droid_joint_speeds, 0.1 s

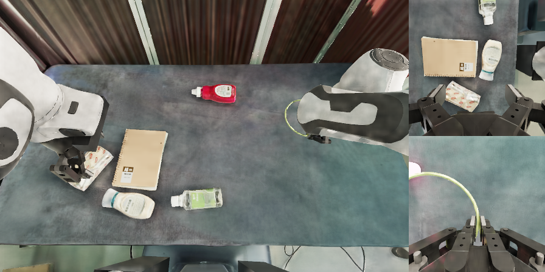R joints -6 7 -3 -139 1 146 35, 486 -333 117, 1 -1 -100, -100 0 -1, 6. L joints 0 -40 0 -154 -1 112 45, 326 248 296, -2 -1 -100, -100 0 2, 85. Camera 168 -5 749, 43 2 -90, 4 -100 0

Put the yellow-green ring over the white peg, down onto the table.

[-0.13, 0.23, -0.06, 0.34, 0.05, -0.11, -0.22, 1.00, 0.00, 0.00, 0.00, 0.00, 0.00, 0.00, 0.00, 0.00]
